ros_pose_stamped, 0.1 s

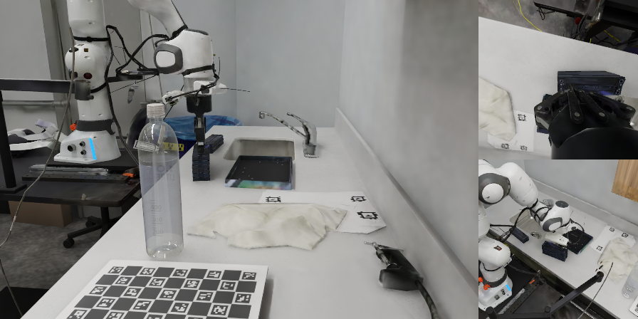R 397 -149 93, 0 -1 -100, -18 98 -1, 5. Camera 635 -1264 387, -10 95 -28, 99 11 -1
pose: {position: {x: 0.3972, y: -0.1492, z: 0.0931}, orientation: {x: 0.092, y: -0.996, z: 0.004, w: 0.001}}
gripper: {position: 0.0049}

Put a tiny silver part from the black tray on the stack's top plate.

pose: {position: {x: 0.3994, y: -0.1490, z: 0.0941}, orientation: {x: 0.093, y: -0.996, z: 0.002, w: 0.001}}
gripper: {position: 0.0000}
